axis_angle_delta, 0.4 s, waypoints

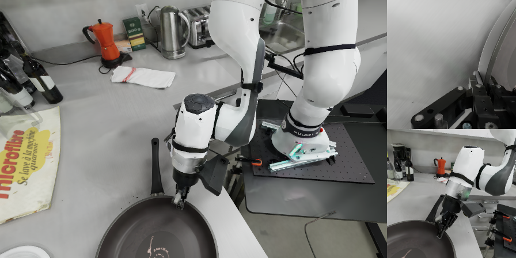R 414 307 493, 13 35 -93, 24 90 37, 6. Camera 360 507 1100, 5 -64 -77, -100 -7 0

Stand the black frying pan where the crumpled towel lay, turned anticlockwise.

position: 0.4 5.0 -2.6; rotation: 0.23 0.12 0.97 11.4; gripper: 0.0
